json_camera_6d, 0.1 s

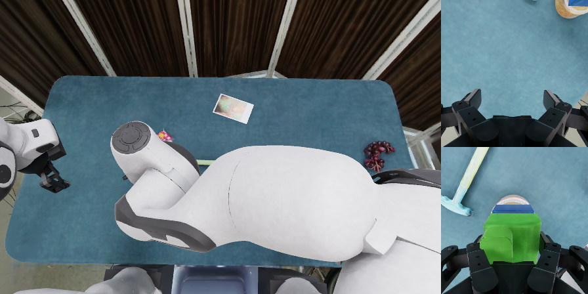R -196 118 741, -12 41 90, 54 79 -29, 60. L -439 66 690, -1 36 93, 53 79 -30, 85. Camera 864, 1 -36 -93
{"right": {"position": [-0.196, 0.118, 0.741], "rotation": [0.835, -0.451, 0.315, 0.538, 0.791, -0.293], "gripper": 0.060}, "left": {"position": [-0.439, 0.066, 0.690], "rotation": [0.848, -0.493, 0.196, 0.530, 0.793, -0.300], "gripper": 0.085}}

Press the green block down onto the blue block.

{"right": {"position": [-0.198, 0.119, 0.742], "rotation": [0.836, -0.448, 0.318, 0.537, 0.789, -0.300], "gripper": 0.020}, "left": {"position": [-0.439, 0.066, 0.690], "rotation": [0.848, -0.493, 0.196, 0.530, 0.793, -0.301], "gripper": 0.085}}
